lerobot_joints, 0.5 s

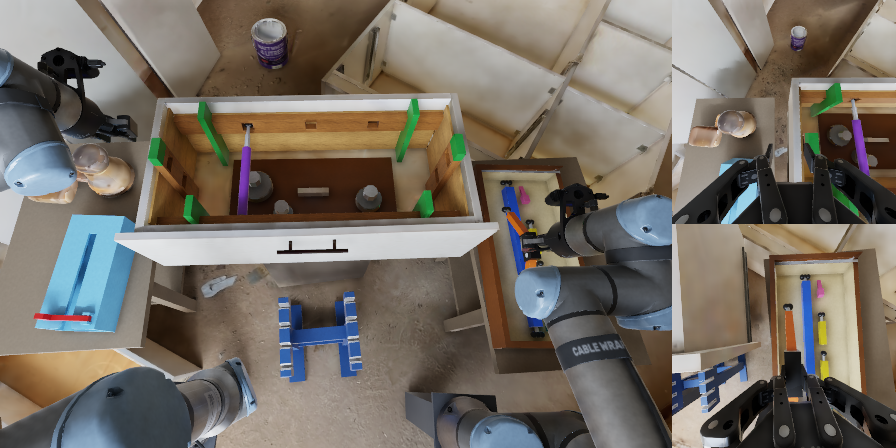R joints -87 -74 -123 -63 90 1, 410 -457 724, 18 0 -98, 4 -100 0, 25. L joints -61 -88 -95 -68 82 23, 571 468 854, 34 3 -94, 8 -100 0, 51. Camera 148 6 1476, 37 -1 -93, 4 -100 2
{"right_j1.pos": -86.6, "right_j2.pos": -73.7, "right_j3.pos": -123.1, "right_j4.pos": -63.2, "right_j5.pos": 89.7, "right_j6.pos": 0.9, "right_grip.pos": 29, "left_j1.pos": -60.7, "left_j2.pos": -88.4, "left_j3.pos": -95.4, "left_j4.pos": -67.9, "left_j5.pos": 81.9, "left_j6.pos": 23.1, "left_grip.pos": 59}

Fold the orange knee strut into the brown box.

{"right_j1.pos": -89.9, "right_j2.pos": -73.5, "right_j3.pos": -132.6, "right_j4.pos": -53.9, "right_j5.pos": 90.4, "right_j6.pos": -2.3, "right_grip.pos": 0, "left_j1.pos": -60.7, "left_j2.pos": -88.4, "left_j3.pos": -95.4, "left_j4.pos": -67.9, "left_j5.pos": 81.9, "left_j6.pos": 23.1, "left_grip.pos": 59}
